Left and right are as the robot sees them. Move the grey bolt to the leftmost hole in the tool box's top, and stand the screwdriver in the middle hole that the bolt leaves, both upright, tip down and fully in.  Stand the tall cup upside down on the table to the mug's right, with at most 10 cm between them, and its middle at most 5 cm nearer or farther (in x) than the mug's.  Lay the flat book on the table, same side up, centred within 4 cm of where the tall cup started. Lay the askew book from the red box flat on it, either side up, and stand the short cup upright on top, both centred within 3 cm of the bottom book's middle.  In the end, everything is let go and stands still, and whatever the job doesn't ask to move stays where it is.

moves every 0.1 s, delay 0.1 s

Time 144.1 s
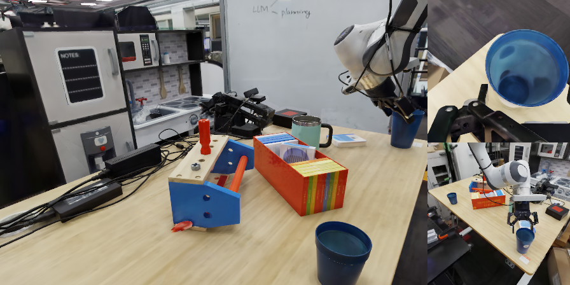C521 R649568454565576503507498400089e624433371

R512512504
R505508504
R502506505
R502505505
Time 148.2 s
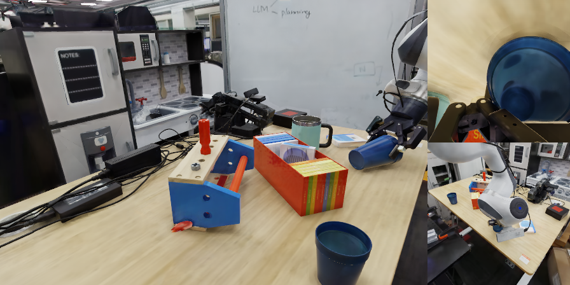C521 R611582422440576476533497406077e676437372

R490495503502498505490
R490495502502498505490
R491495502502498505490
R491495502501498505490
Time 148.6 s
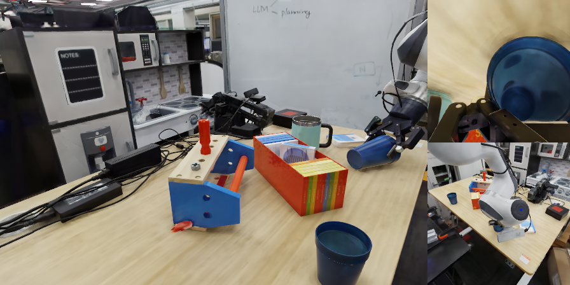C521 R610582423439575477533497406077e676439372

R493495501501498504490
R496495501500498503490
R498496500
R500497500
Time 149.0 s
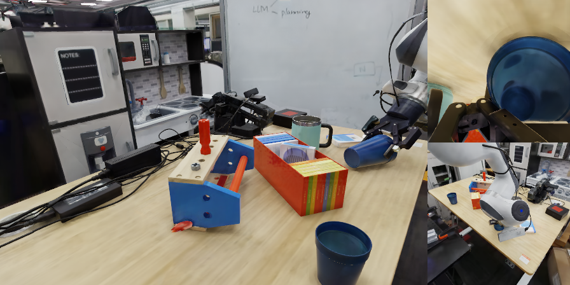C521 R608581423436573476535500406077e676439373

hold
hold
hold
hold
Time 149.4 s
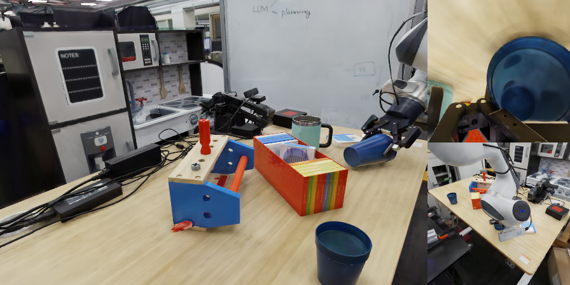C521 R608581424436573476535500406077e676439373

R501500499500500500514
R501500499500500500511
R501500499500500500511
R500500499500500499507
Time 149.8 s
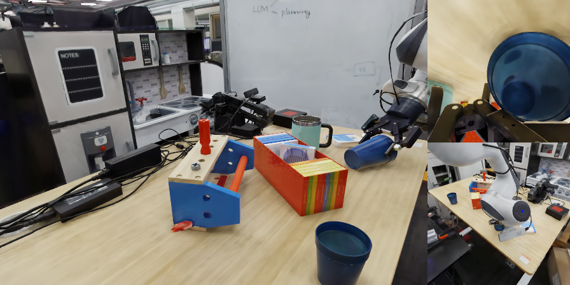C521 R608581424436573476535500406085e677439372

R501494499
R501488499
R503476500
R505464500
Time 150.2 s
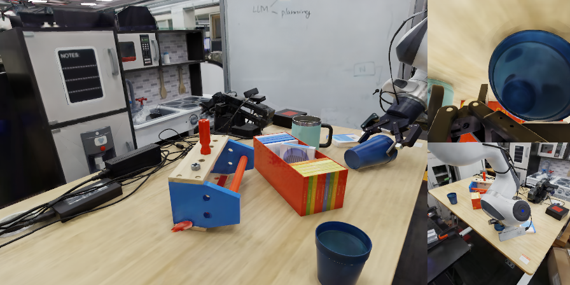C521 R608580424435572476535500406088e677438372

R508454500
R509448500500502497500
R506447509499507491500
R502448517498512486500
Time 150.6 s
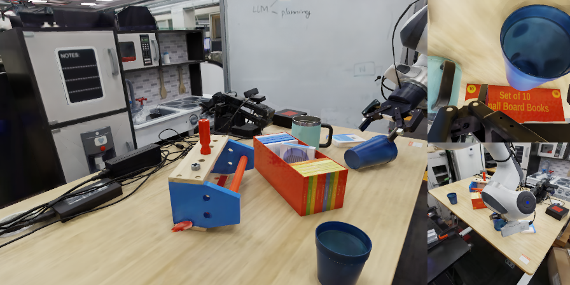C521 R608568427434572477535502406088e676432368

R495452535496520479500
R489456550496525474500
R485467567496529470500
R483477581497532467500
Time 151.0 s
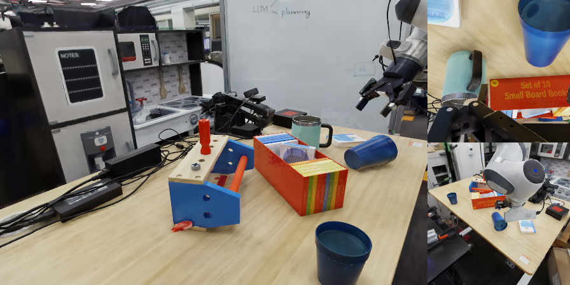C521 R607555437442580484518494402088e667423363

R484495585498533467500
R485510586499534468500
R489532575499533470500
R492550567499532471500
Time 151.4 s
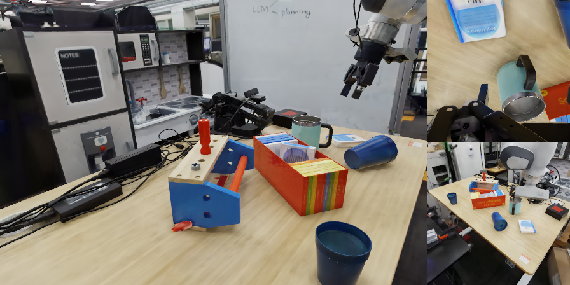C521 R601550458467594494485489402088e649423367

R496564553500529475500
R498569542500525477500
R500563532500520482500
R501553527501515486500
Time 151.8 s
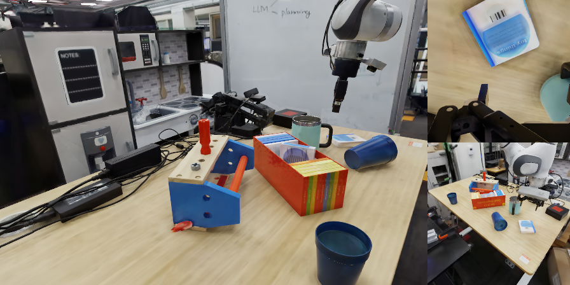C521 R599565470489599497458493409088e635435375

R502538522502510490500
R503526518502507493500
R503513514502504494500
R502505512502503495500
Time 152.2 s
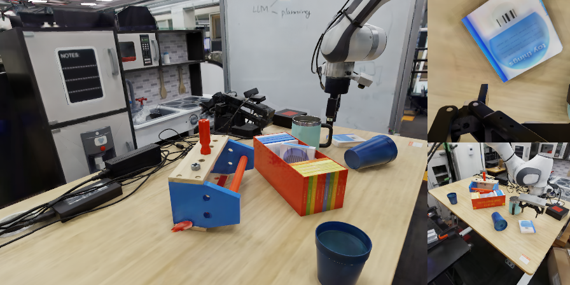C521 R599578473496600497450496414088e629446380

R501501509502502496500
R501500508502502496500
R501501506502502496500
R501502505502502496500
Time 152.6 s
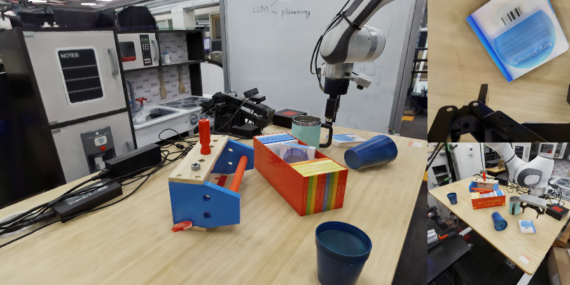C521 R599578475497600498449496414088e629447380

R500502504501502497500
R500502503
R500501502
R501501502
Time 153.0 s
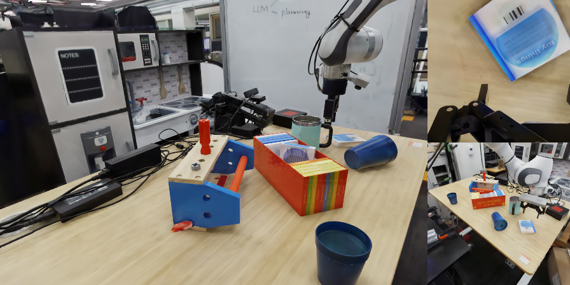C521 R599578475500600499448499415088e628448380

hold
hold
hold
hold
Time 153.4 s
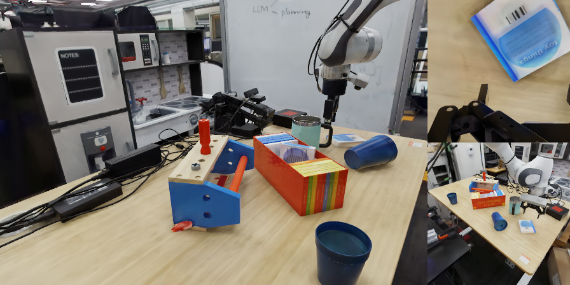C521 R599579476500600499448499415088e628449381

hold
R500505499500500500476
R500511499500500500476
R500521499500500500478
R500529500500500500488
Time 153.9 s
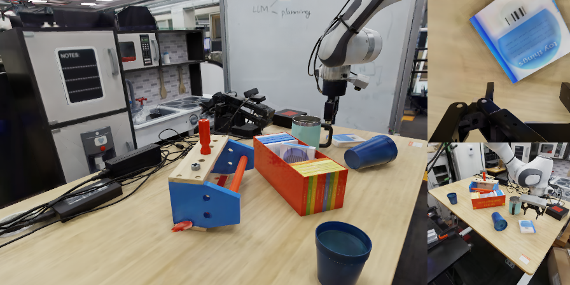C521 R599580475500600498448499415071e628450381

R499528502
R498524505
R498515507503500501500
R497507508504500501500
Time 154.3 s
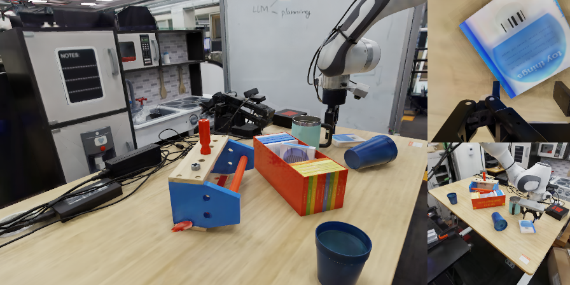C521 R600587474501600496448497415064e627454382

R498503506503500501500
R498502506503500501500
R498501506503500501500
R498501505503500501500
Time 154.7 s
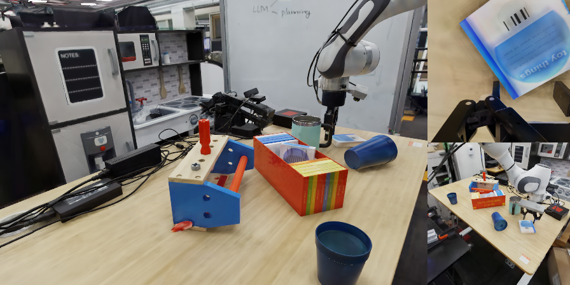C521 R600588475501600497448498415064e627455383

R499502504
R499502502
hold
hold
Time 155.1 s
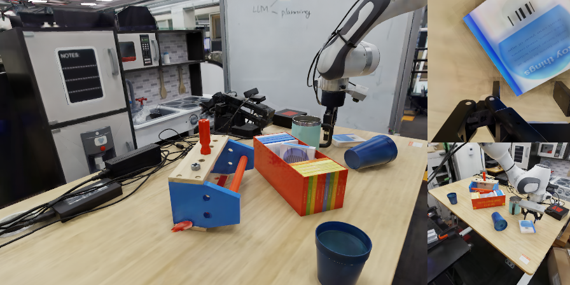C521 R599589476500600499448499415064e627456383

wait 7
R502499498
R503499497
R506499494
R509499493
R514498490
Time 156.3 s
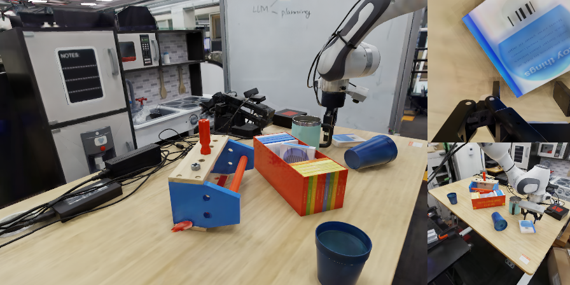C521 R599589476500600499447499415064e627456383

R518496487
R523494484499497500500
R526493482499495500500
R528493479499491500500
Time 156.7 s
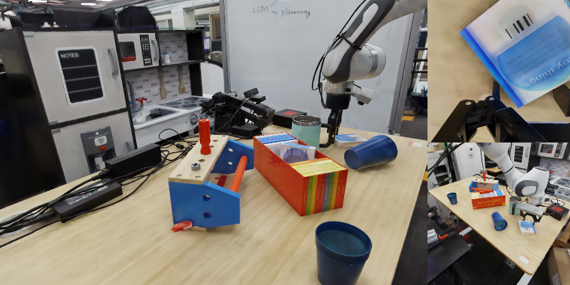C521 R604590474500600500447500415064e629454383

R529493478499487501500
R530493477499484501500
R530493476499483501500
R530493477499484501500
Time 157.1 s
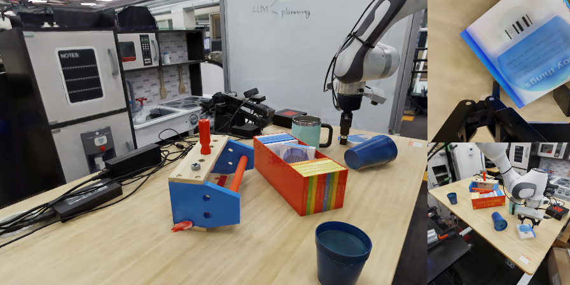C521 R612590469501600500456500410064e633450382

R529493478499485502500
R529493480499486502500
R529493482499488502500
R530493484500490502500
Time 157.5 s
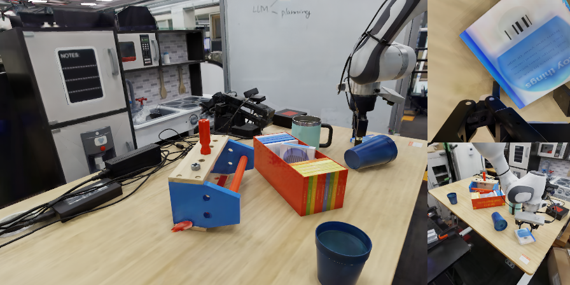C521 R621590465502600499467500406064e638446381

R530493486500492501500
R530493486500494501500
R530493487499495501500
R528493488499496502500
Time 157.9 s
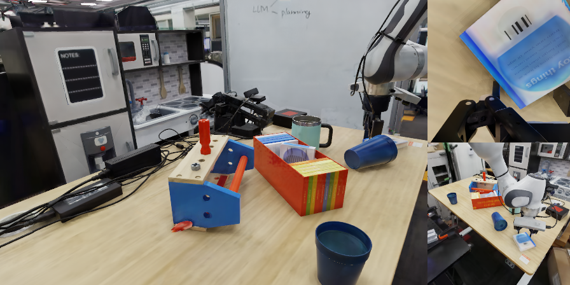C521 R630590462502600499472500404064e642443380

R527493489500497502500
R522493490500497502500
R518493491500497501500
R511494492500497501500
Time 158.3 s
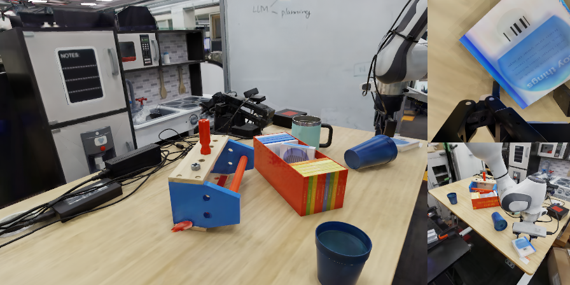C521 R638590460501600499472500404064e646441380

R507494494500497501500
R504494495500497501500
R502494496500497501500
R502495496
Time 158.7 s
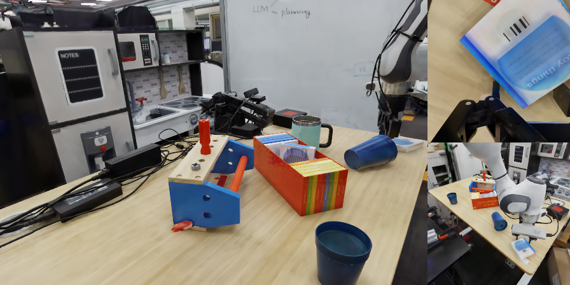C521 R640590459501600499473500404064e648441379

R502495497
R502495497
R501495497
R501496498
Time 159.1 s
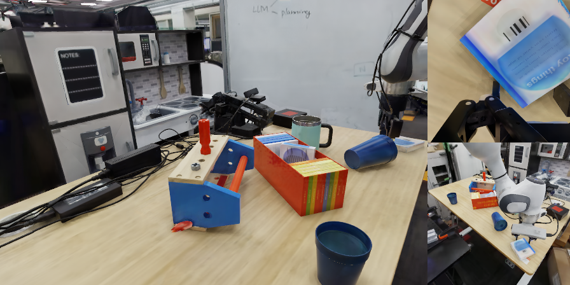C521 R641589458501600499474500403064e648440379

R500497499
hold
hold
R498501501
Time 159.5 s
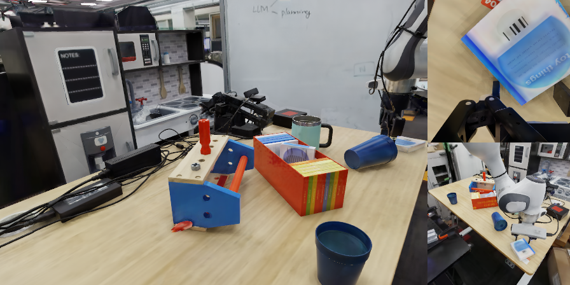C521 R641588458501600499475500403064e649439378

R499501501
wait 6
R495498502500501500525
R491494503500501500524
R490483503500500500522
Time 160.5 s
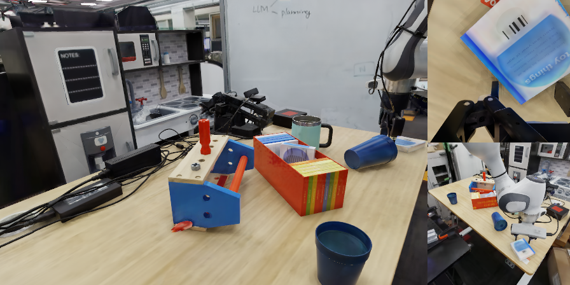C521 R641588458501600499476499403071e649438378

R490472503500500500512
R488456496499497495500
R486444486499494491500
R479430473498489484500
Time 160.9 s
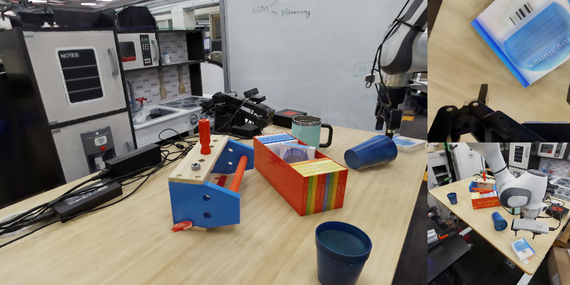C521 R637582460501600501478501403088e647435376

R476420463499486478500
R469420451499484473500
R464424443500482471500
R458443435501482471500
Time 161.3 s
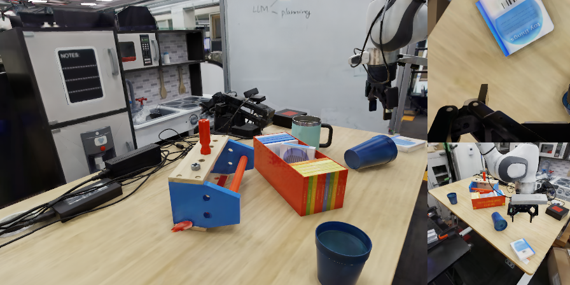C521 R628562453519598503495504400088e637422365

R456460431502483472500
R458484433502484473500
R461501438503484474500
R471519453503485476500
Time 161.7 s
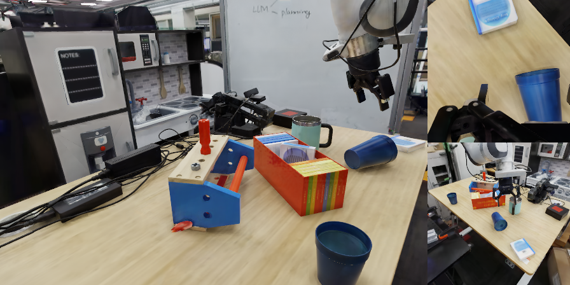C521 R611552434542590510517502402088e626413351

R479531466504487478500
R489537482503491483500
R496541494503494487500
R501533504503497491500
